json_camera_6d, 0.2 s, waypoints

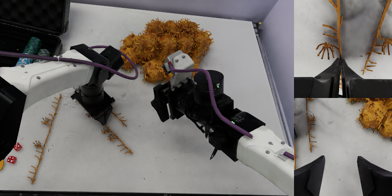R 42 -2 671, -57 -37 73, 79 -48 37, 55. L -136 66 747, -14 48 86, 71 -56 43, 3. Camera 717, 13 -47 -87
{"right": {"position": [0.042, -0.002, 0.671], "rotation": [-0.214, -0.796, -0.567, 0.795, -0.479, 0.372], "gripper": 0.055}, "left": {"position": [-0.136, 0.066, 0.747], "rotation": [-0.688, -0.675, 0.265, 0.711, -0.556, 0.430], "gripper": 0.003}}

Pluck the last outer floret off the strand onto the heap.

{"right": {"position": [-0.027, 0.040, 0.653], "rotation": [-0.137, -0.737, -0.662, 0.776, -0.495, 0.390], "gripper": 0.055}, "left": {"position": [-0.136, 0.066, 0.747], "rotation": [-0.688, -0.676, 0.264, 0.711, -0.556, 0.430], "gripper": 0.000}}
